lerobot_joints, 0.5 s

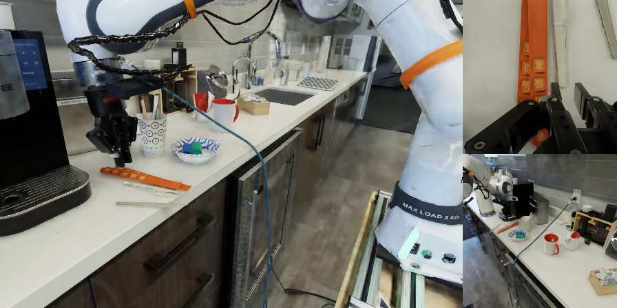R joints -4 40 39 -85 -24 107 25, 595 292 65, -16 -6 -99, -24 97 -2, 20. Camera 87 641 336, 48 -78 -40, -84 -54 5
{"j1.pos": -3.6, "j2.pos": 39.6, "j3.pos": 38.6, "j4.pos": -85.1, "j5.pos": -23.8, "j6.pos": 107.4, "j7.pos": 24.5, "grip.pos": 23}

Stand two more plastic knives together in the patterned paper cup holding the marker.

{"j1.pos": -3.8, "j2.pos": 40.6, "j3.pos": 39.0, "j4.pos": -84.0, "j5.pos": -23.3, "j6.pos": 106.8, "j7.pos": 23.7, "grip.pos": 24}
